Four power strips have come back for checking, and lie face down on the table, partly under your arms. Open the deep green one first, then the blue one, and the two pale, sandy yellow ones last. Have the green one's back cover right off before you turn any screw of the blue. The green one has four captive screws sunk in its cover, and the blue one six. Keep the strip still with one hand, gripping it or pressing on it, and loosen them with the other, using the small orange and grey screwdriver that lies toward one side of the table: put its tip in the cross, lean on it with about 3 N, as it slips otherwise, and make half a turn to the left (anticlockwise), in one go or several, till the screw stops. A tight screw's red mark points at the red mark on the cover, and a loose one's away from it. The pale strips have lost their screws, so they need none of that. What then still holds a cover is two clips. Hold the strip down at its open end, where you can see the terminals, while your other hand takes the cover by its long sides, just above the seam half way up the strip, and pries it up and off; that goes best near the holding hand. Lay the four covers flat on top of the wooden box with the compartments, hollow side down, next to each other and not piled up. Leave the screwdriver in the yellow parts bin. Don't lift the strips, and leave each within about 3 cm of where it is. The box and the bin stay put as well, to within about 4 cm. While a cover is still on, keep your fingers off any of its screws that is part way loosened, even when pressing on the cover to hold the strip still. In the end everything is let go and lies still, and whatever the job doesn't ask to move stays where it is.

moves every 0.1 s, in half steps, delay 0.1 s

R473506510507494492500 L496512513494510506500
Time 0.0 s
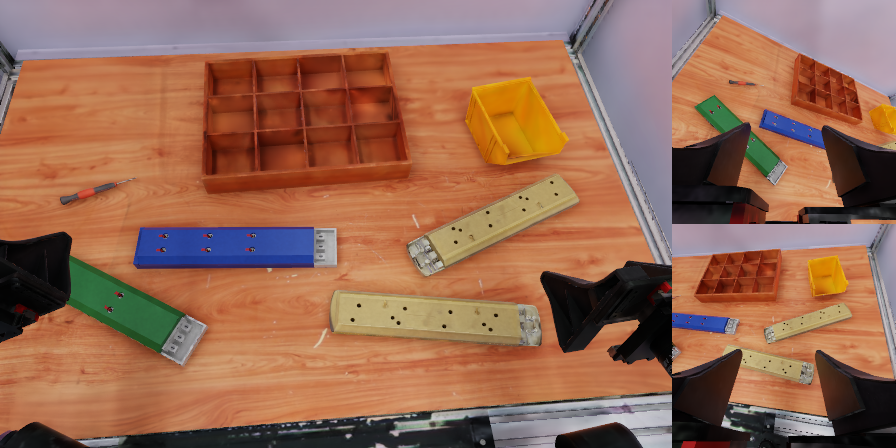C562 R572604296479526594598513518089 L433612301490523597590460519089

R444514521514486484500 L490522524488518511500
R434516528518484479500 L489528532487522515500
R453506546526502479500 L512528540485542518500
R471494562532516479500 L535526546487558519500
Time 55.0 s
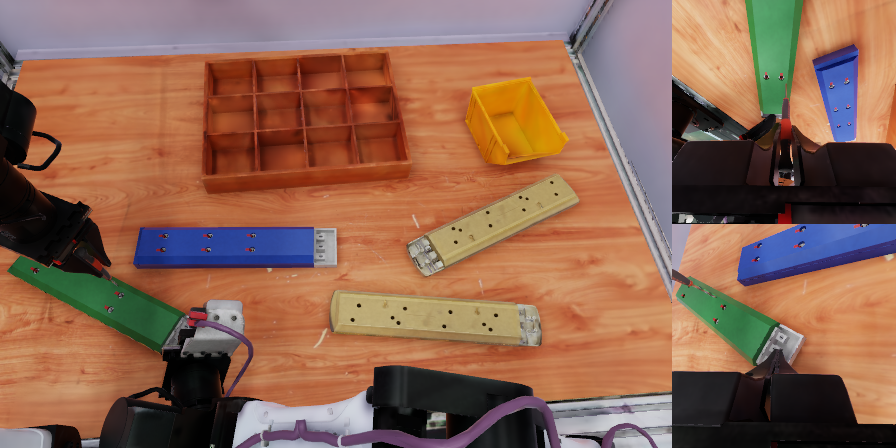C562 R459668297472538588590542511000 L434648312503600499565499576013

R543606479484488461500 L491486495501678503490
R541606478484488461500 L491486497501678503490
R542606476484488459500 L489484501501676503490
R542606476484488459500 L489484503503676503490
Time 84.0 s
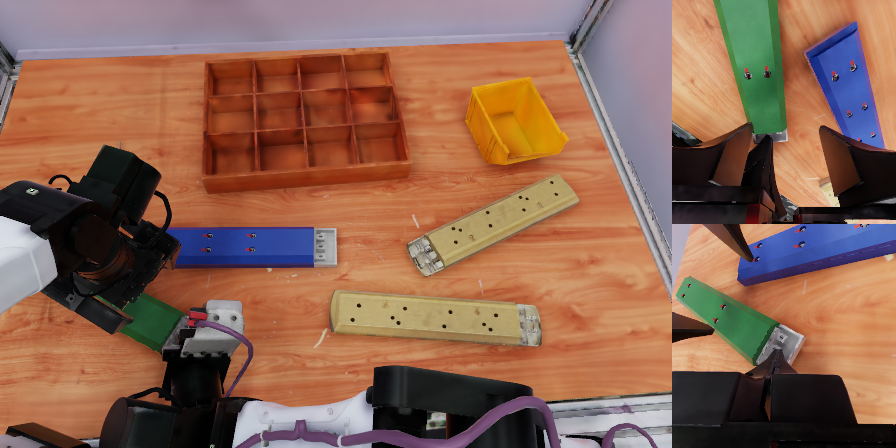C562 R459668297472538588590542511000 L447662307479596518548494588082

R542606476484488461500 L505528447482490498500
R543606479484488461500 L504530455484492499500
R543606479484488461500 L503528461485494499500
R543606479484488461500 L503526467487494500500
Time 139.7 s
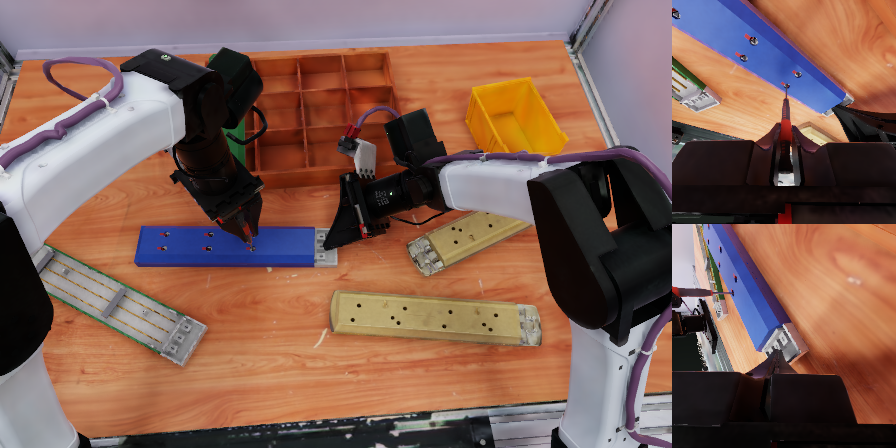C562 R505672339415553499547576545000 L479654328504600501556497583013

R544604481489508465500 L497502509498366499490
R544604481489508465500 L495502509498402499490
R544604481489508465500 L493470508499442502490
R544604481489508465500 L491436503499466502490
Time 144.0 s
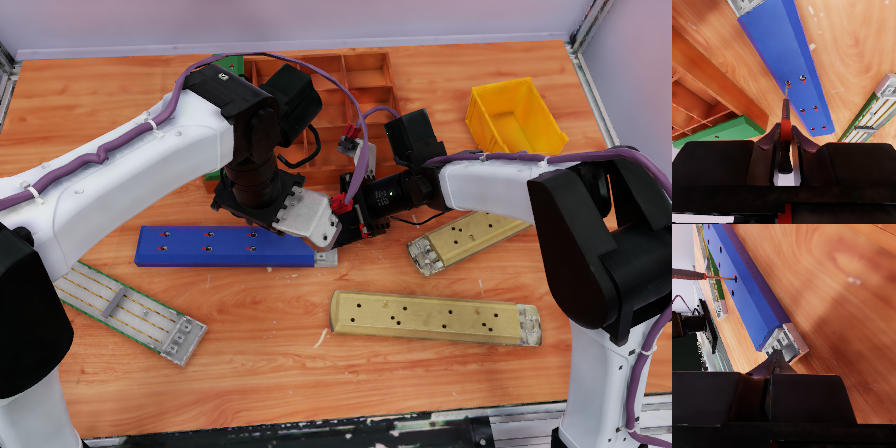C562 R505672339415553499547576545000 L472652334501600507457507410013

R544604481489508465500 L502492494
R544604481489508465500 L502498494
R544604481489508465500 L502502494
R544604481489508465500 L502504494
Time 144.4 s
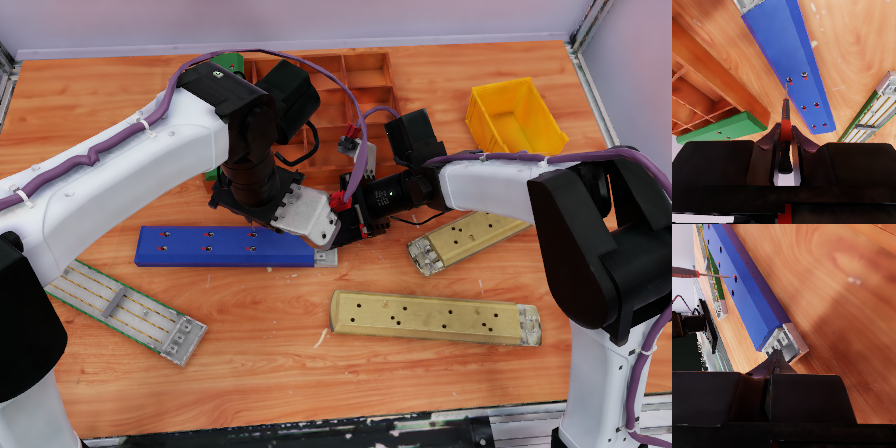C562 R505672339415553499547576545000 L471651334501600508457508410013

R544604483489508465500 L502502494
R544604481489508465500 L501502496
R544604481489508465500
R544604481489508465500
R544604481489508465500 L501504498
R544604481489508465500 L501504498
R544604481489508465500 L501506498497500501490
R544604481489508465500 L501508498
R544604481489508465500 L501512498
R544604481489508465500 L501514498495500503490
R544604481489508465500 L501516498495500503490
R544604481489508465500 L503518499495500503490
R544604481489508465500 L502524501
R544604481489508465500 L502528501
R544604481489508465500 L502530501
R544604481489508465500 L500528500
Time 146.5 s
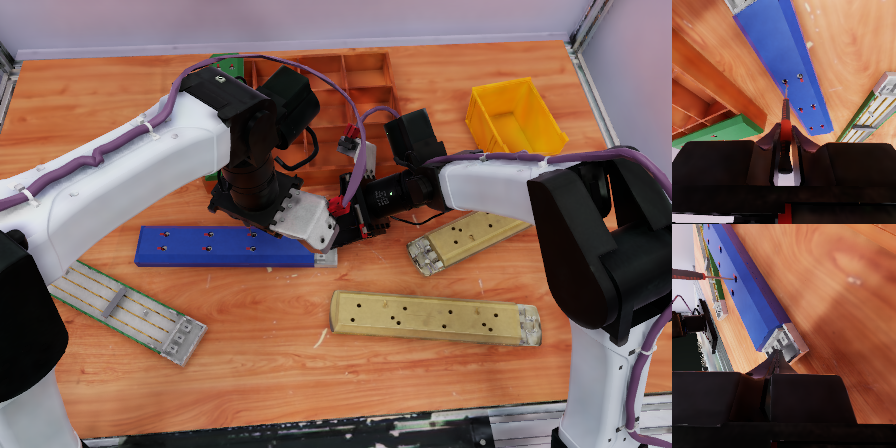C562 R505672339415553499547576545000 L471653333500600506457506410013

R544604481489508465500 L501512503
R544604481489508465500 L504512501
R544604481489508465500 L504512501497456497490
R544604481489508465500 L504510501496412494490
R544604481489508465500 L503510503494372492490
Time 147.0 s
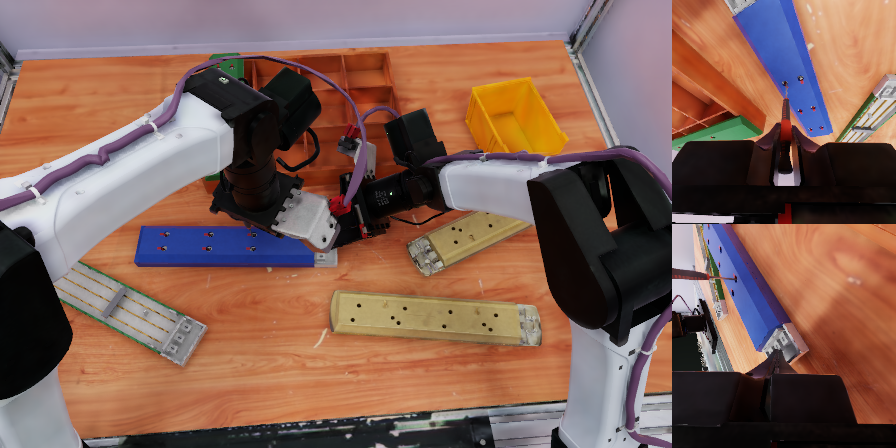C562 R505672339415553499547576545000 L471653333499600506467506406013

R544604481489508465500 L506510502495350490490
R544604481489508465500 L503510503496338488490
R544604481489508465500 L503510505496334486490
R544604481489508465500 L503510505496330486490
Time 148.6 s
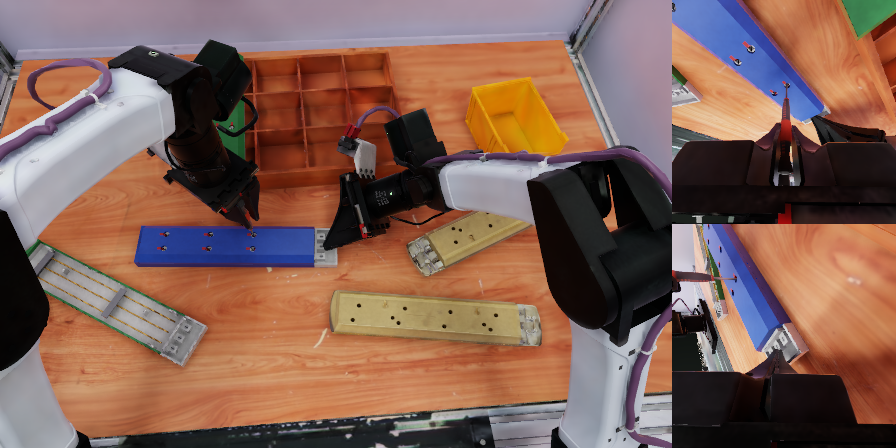C562 R505672339415553499547576545000 L479654334507600504545493589013

R544604481489508465500 L497502509497400497490
R544604481489508465500 L496468507498440499490
R544604481489508465500 L491436503497464501490
R544604481489508465500 L491438503503526505490
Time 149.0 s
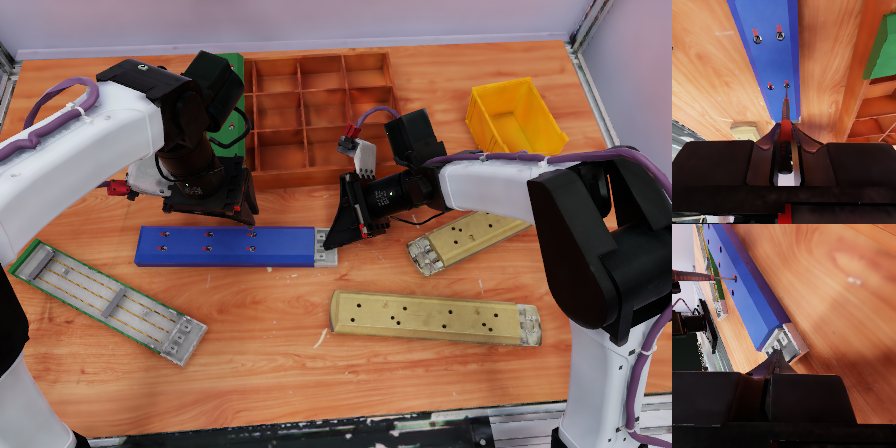C562 R505672339415553499547576545000 L479653336507600503508496600013

R544604481489508465500 L492444504506582506490
R544604481489508465500 L491470497507630511490
R544604481489508465500 L487494489503656516490
R544604481489508465500 L485498489504668518490
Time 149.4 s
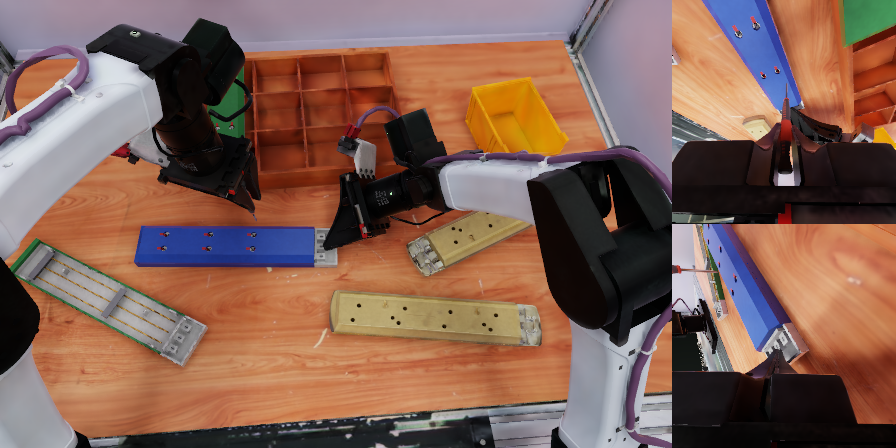C562 R505672339415553499547576545000 L481647336508600504549492587013

R544604481489508465500 L487492489505674516490
R544604481489508465500 L486486491508676515490
R544604481489508465500 L487486489508680515490
R544604481489508465500 L484488491508680515490
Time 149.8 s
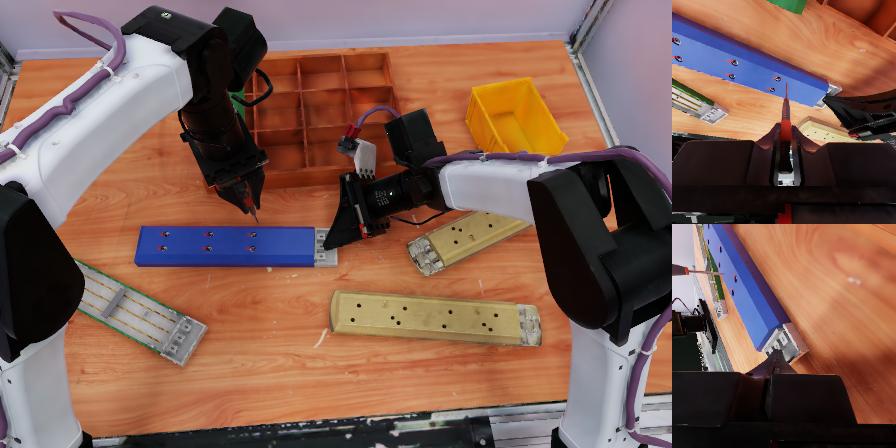C562 R505672339415553499547576545000 L480648333506600502597493524013

R544604481489508465500 L483486494509680516490
R544604481489508465500 L483486501510678514490
R544604481489508465500 L484486503510678514490
R544604481489508465500 L487484508511678512490
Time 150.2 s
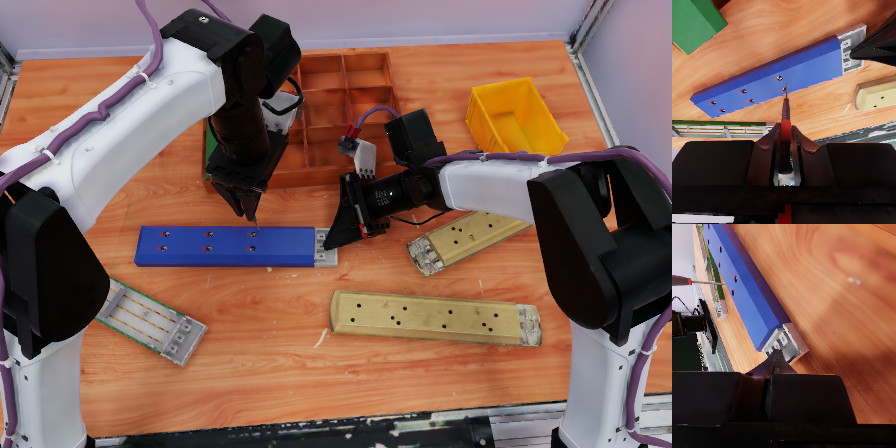C562 R505672339415553499547576545000 L477648329503600501577498436013

R544604481489508465500 L487484508511678512490
R544604481489508465500 L487484506511680512490
R544604481489508465500 L489474509514678509490
R544604481489508465500 L466466508514634503490
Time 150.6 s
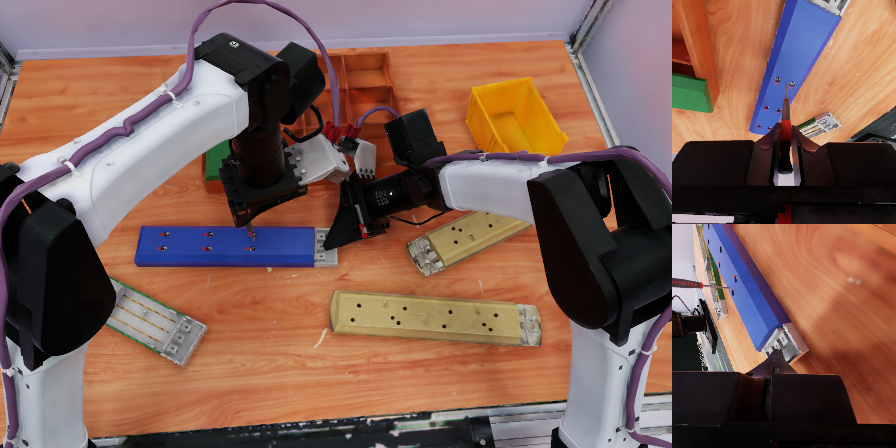C562 R505672339415553499547576545000 L472651328498600498515498401013

R544604481489508465500 L448464506513590500490
R544604483489508465500 L443470506511550499490
R544604481489508465500 L441476508508528501490
R544604481489508465500 L447480508506516500490
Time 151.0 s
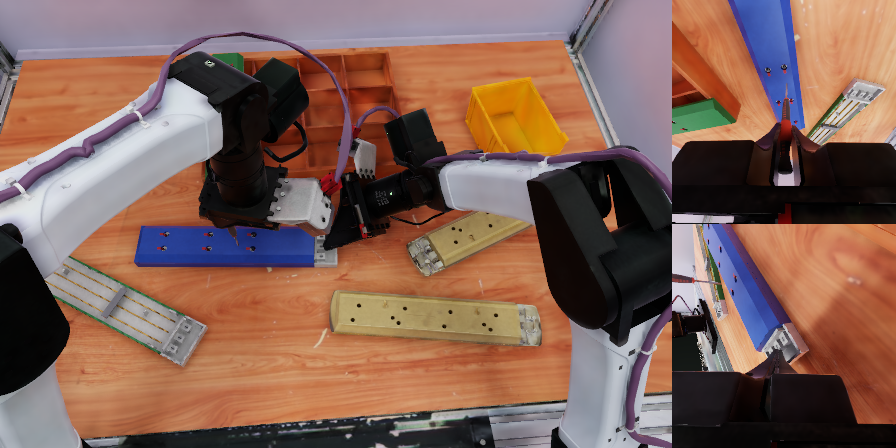C562 R505672339415553499547576545000 L465650328498600500479499402013

R544604481489508465500 L453482501506512500490
R544604481489508465500 L460480499506510500490
R544604481489508465500 L466478499506508500490
R544604481489508465500 L472476501506506500490
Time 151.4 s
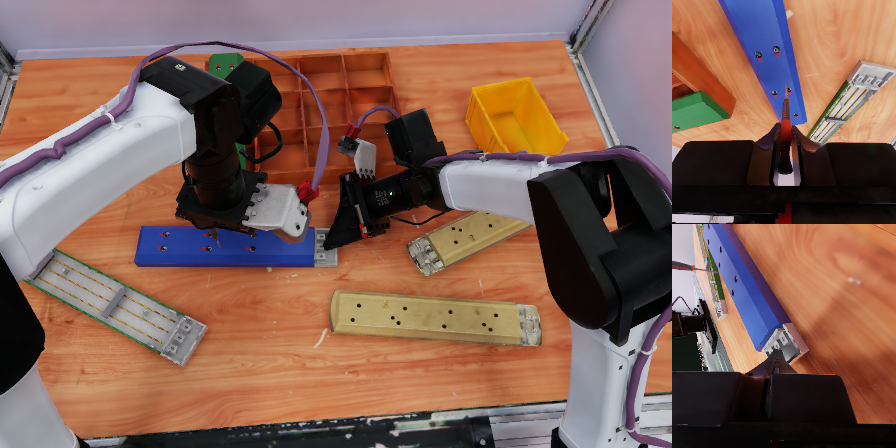C562 R505672339415553499547576545000 L459650328498600499474498404013

R544604481489508465500 L476478503506504500490
R544604481489508465500 L482484503508502501490
R544604481489508465500 L486488504509502499490
R544604481489508465500 L490486505509500499490
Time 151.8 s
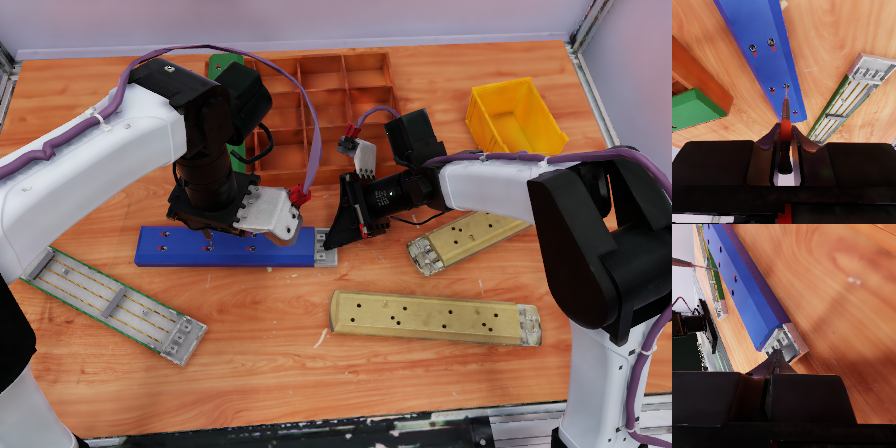C562 R505672339415553499547576545000 L457651327497600498473498404013

R544604481489508465500 L492486506509500499490
R544604481489508465500 L492488506509500499490
R544604481489508465500 L490486505509500499490
R544604481489508465500 L490486505506500500490
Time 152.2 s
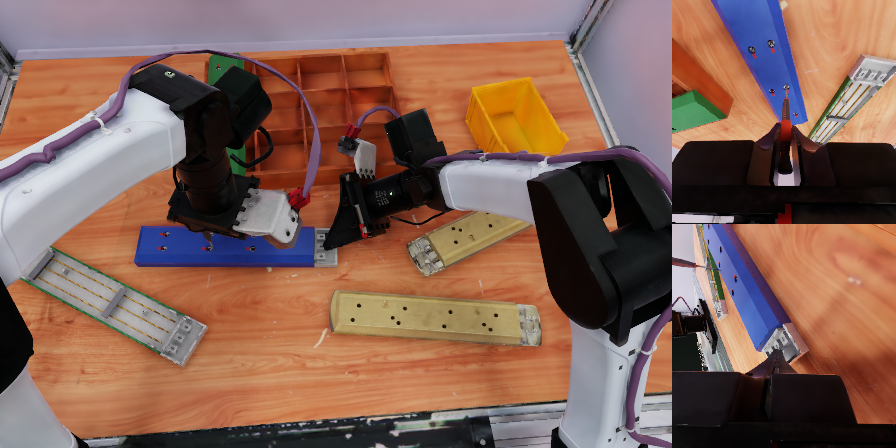C562 R505672339415553499547576545000 L457652327498600499472499404013

R544604481489508465500 L490486505
R544604481489508465500 L490486505
R544604481489508465500 L492486506
R544604481489508465500 L490486505
R544604481489508465500 L490486505
R544604481489508465500 L492486504
R544604481489508465500 L497488501
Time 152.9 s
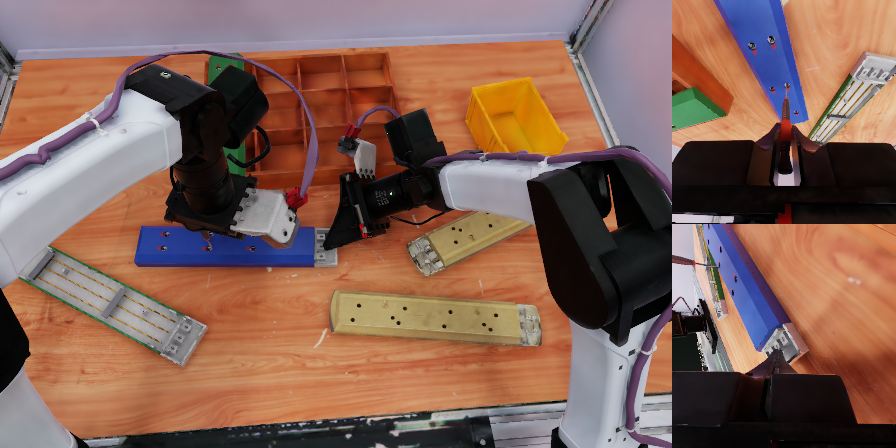C562 R505672339415553499547576545000 L456651328497600501473500404013

R544604481489508465500 L500492500
R544604481489508465500 L503496499
R544604481489508465500
R544604481489508465500
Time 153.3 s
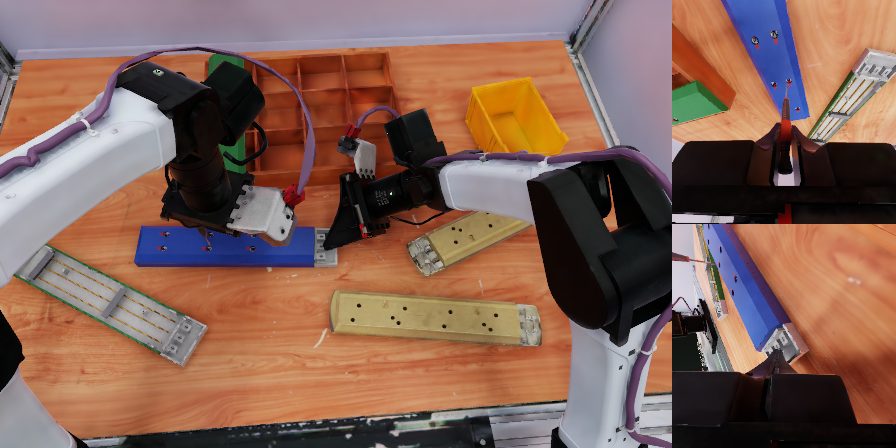C562 R505672339415553499547576545000 L456650328497600502473501404013

R544604481489508465500
R544604481489508465500 L501502498
R544604481489508465500 L498504499
R544604481489508465500 L498506499
R544604481489508465500 L498510499497500501490
R544604481489508465500 L499512497
R544604481489508465500 L497516497495500503490
R544604481489508465500 L497518497495500503490
R544604481489508465500 L497522497492500504490
R544604481489508465500 L496528499495500503490
R544604481489508465500 L496532499
R544604481489508465500 L496532499
R544604481489508465500 L497526501
R544604481489508465500 L499520504
R544604481489508465500 L499520504
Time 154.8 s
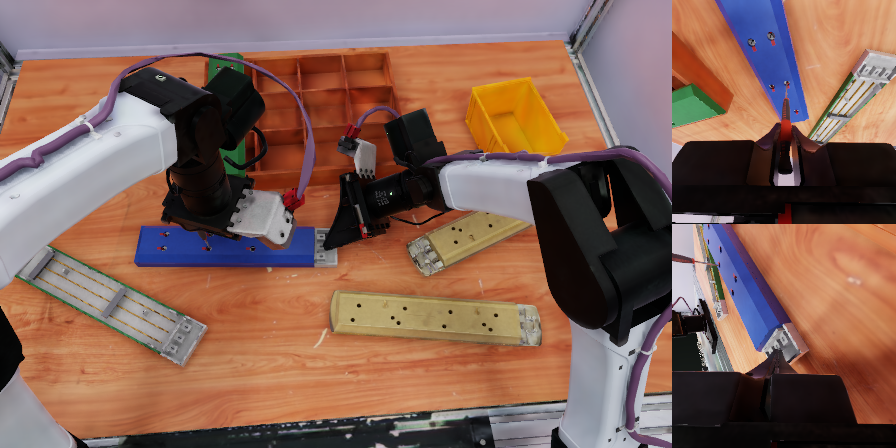C562 R505672339415553499547576545000 L456652328497600502472501404013

R544604481489508465500 L497518501
R544604481489508465500 L498516499
R544604481489508465500 L496512499
R544604481489508465500 L497512497
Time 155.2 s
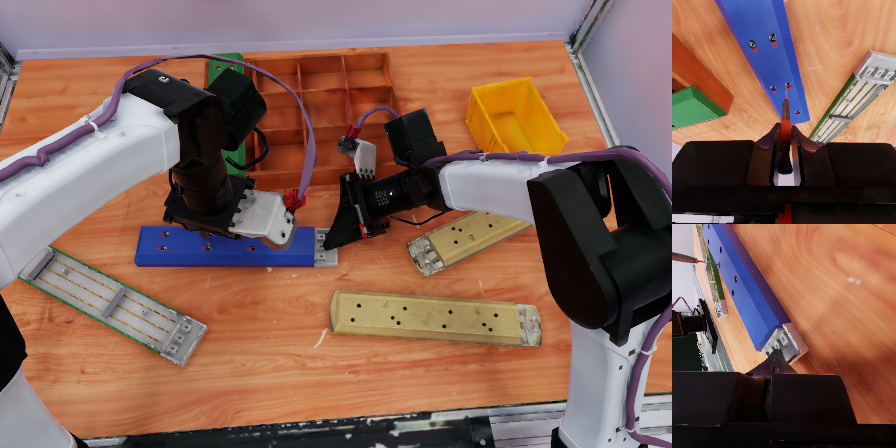C562 R505672339415553499547576545000 L456653328497600501473501404013

R544604481489508465500 L497512497496454501490
R544604481489508465500 L496512499496410501490
R544604481489508465500 L496512499496370501490
R544604481489508465500 L498512499496348499490
R544604481489508465500 L497512497498338499490
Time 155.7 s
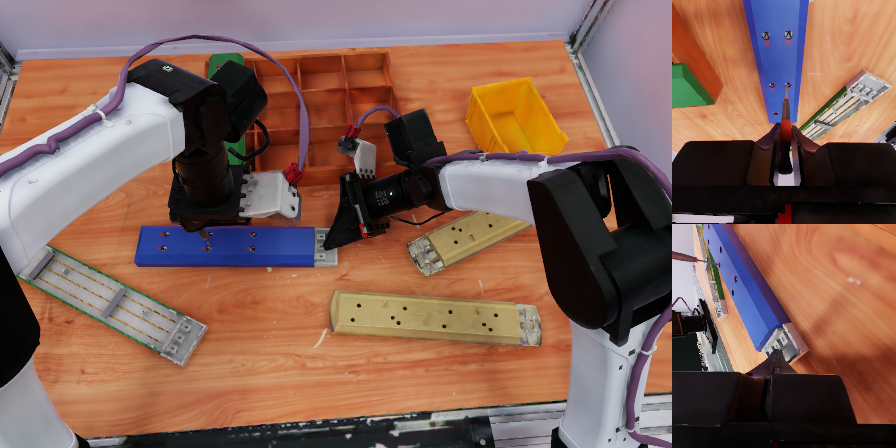C562 R505672339415553499547576545000 L456653327497600499524499403013

R544604481489508465500 L499512497498332499490
R544604481489508465500 L501512498497330501490
R544604481489508465500 L502512501497330501490
R544604481489508465500 L504512501497330501490
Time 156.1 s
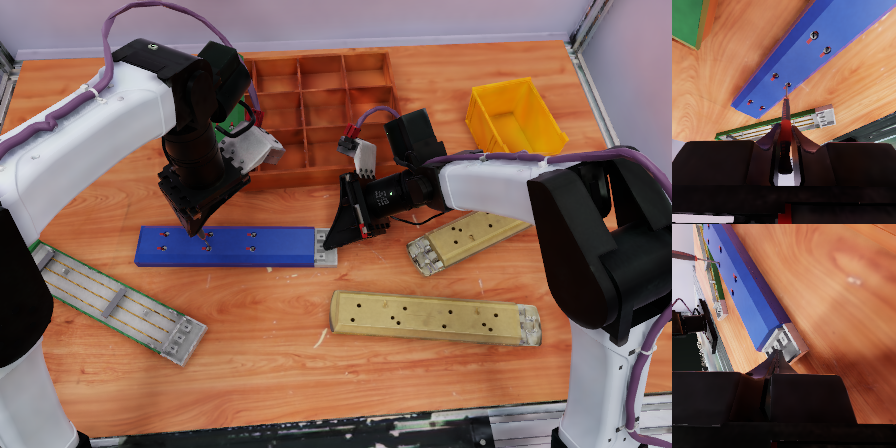C562 R505672339415553499547576545000 L458653326499600497579499439013

R544604481489508465500 L506512502497330501490
R544604481489508465500 L508512503497330503490
R544604481489508465500 L507512504497330503490
R544604481489508465500 L505512504499330504490
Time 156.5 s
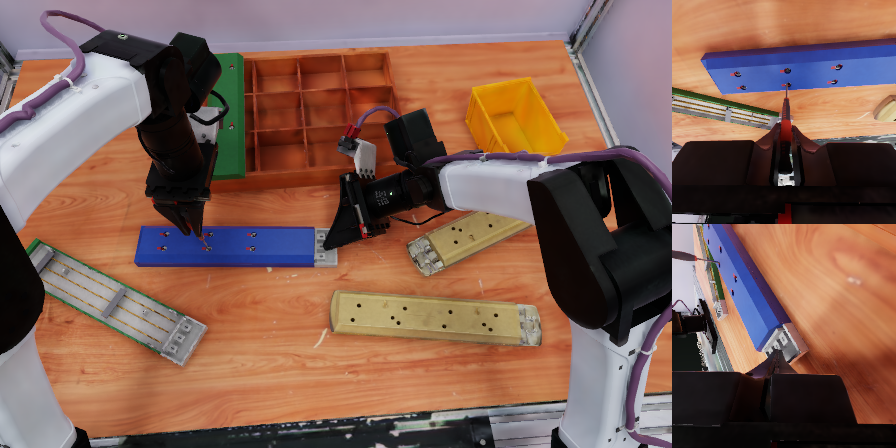C562 R505672339415553499547576545000 L460653326502600495599499512013

R544604481489508465500 L504512506499330504490
R544604481489508465500 L504512506501330504490
R544604481489508465500 L504510508499330504490
R544604481489508465500 L501510509499330504490
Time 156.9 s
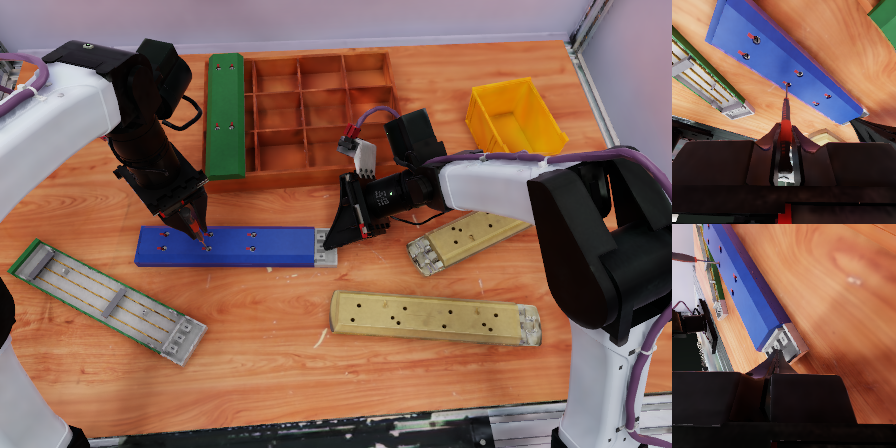C562 R505672339415553499547576545000 L462653328505600497555500584013

R544604481489508465500 L501510509499330504490
R544604481489508465500 L499510510499366504490
R544604481489508465500 L499510510499402504490
R544604481489508465500 L499478510499440504490
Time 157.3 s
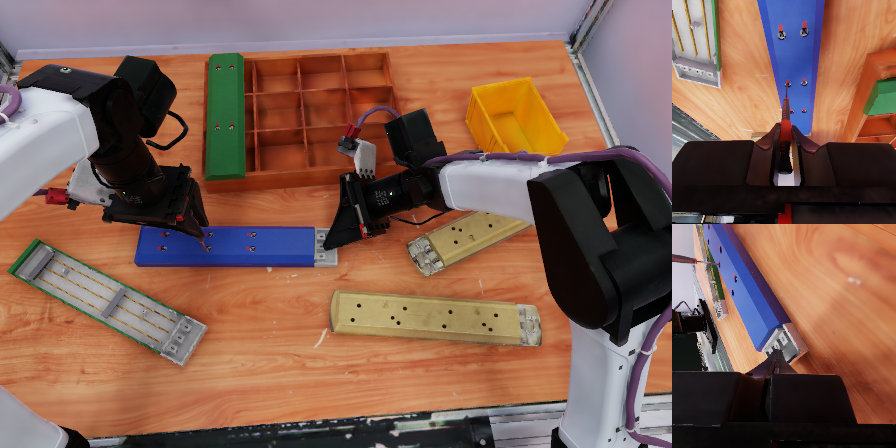C562 R505672339415553499547576545000 L462653331506600499502501600013

R544604481489508465500 L497446508498464506490
R544604481489508465500 L496446507501524504490
R544604481489508465500 L497452508503578505490
R544604481489508465500 L497476497501624504490
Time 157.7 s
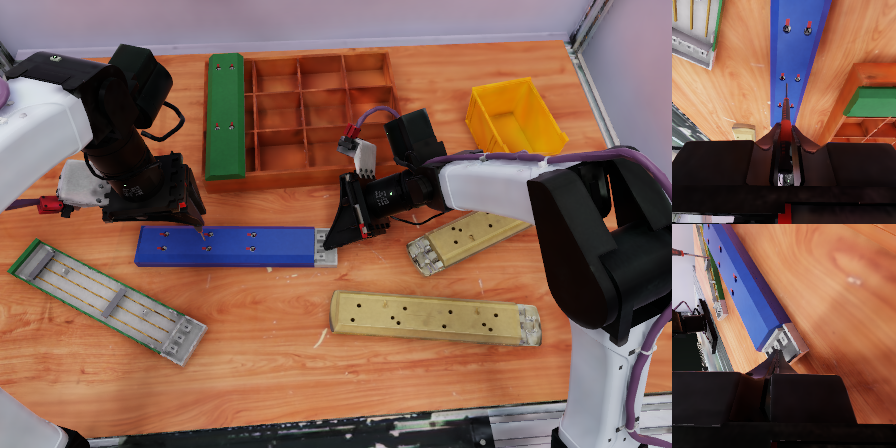C562 R505672339415553499547576545000 L462647334506600501500499600013

R544604481489508465500 L496494488497648508490
R544604481489508465500 L494492487498660506490
R544604481489508465500 L494484487501666503490
R544604481489508465500 L495480490501670503490
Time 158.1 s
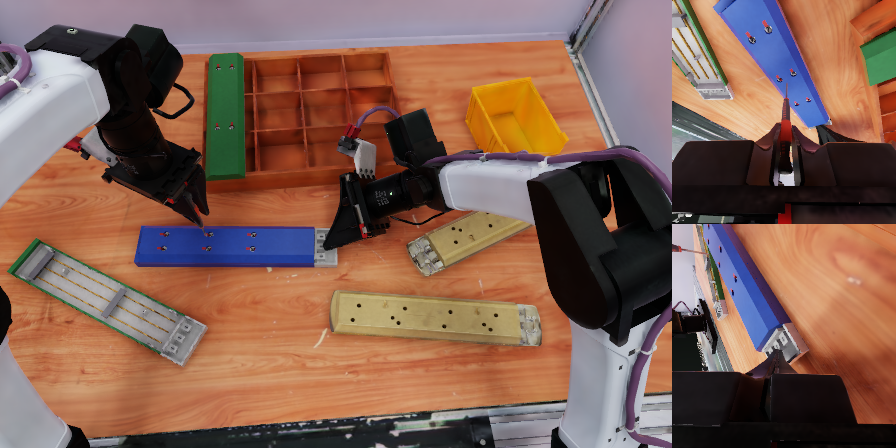C562 R505672339415553499547576545000 L462648331504600497570500571013

R544604481489508465500 L496482486501672503490
R544604481489508465500 L498484487501674503490
R544604481489508465500 L495484490501672503490
R544604481489508465500 L494484494501672503490
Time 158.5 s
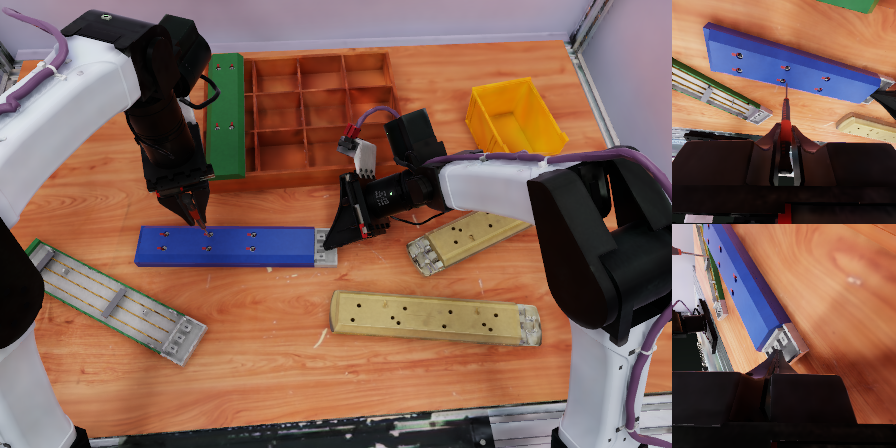C562 R505672339415553499547576545000 L462648327501600495600499499013

R544604481489508465500 L494482498502670501490
R544604481489508465500 L494482500502670501490
R544604481489508465500 L495484503502670501490
R544604481489508465500 L495484503502670501490
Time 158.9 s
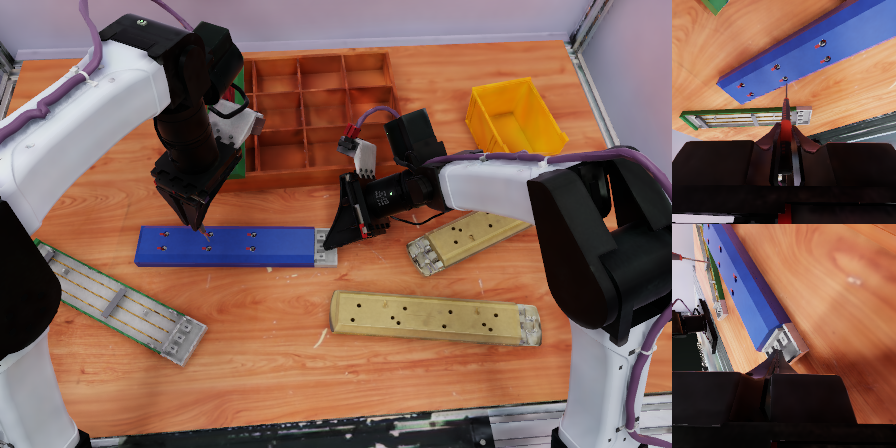C562 R505672339415553499547576545000 L459648326499600495576498436013

R544604481489508465500 L496484501503670499490
R544604481489508465500 L499476504506672496490
R544604481489508465500 L503466509509672492490
R544604481489508465500 L506470525515626492490
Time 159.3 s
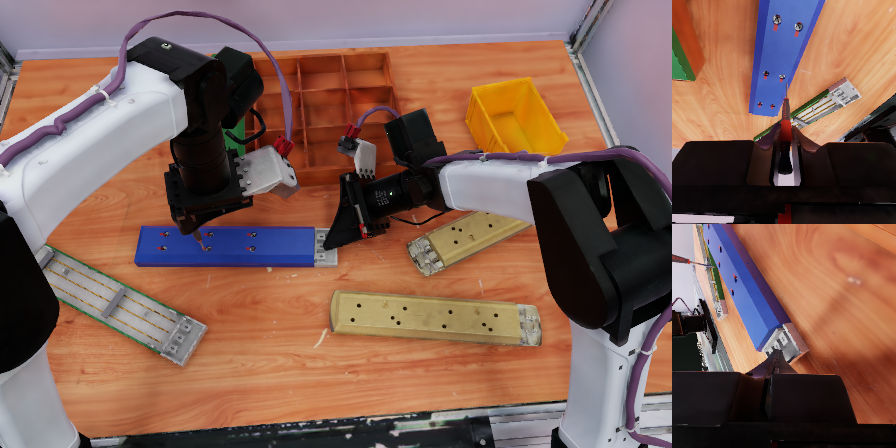C562 R505672339415553499547576545000 L455650326495600494508494401013

R544604481489508465500 L509476537517582493490
R544604481489508465500 L509486543518542496490
R544604481489508465500 L509490537516522497490
R544604481489508465500 L505492529513512498490
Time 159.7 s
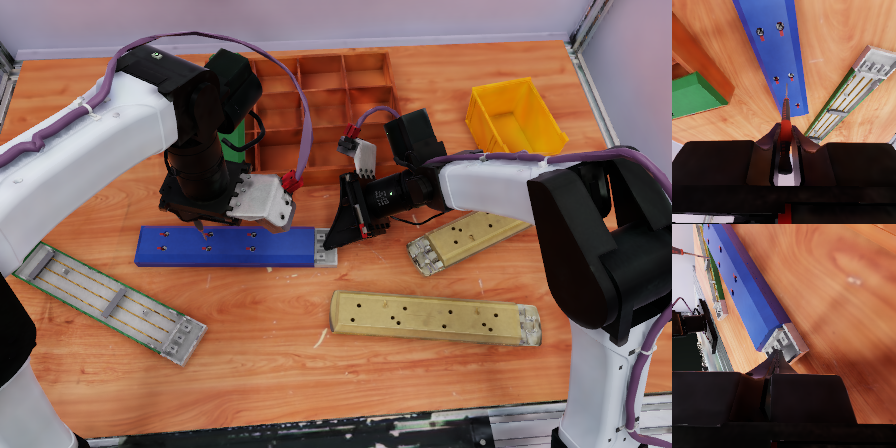C562 R505672339415553499547576545000 L455649332497600502475501403013

R544604481489508465500 L502496520509506497490
R544604481489508465500 L500502513507502498490
R544604481489508465500 L498502506
R544604481489508465500 L499502504
